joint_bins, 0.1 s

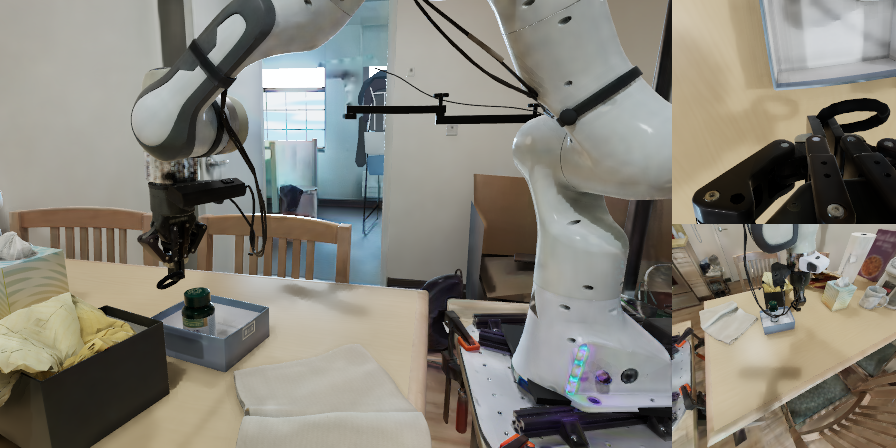R joints 24 30 -30 -107 19 136 7, 652 -42 105, 6 -3 -100, 36 93 0, 8. Camera 252 613 363, 16 -96 -23, -99 -16 1

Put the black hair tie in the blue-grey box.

128 127 128 127 127 126 130 0
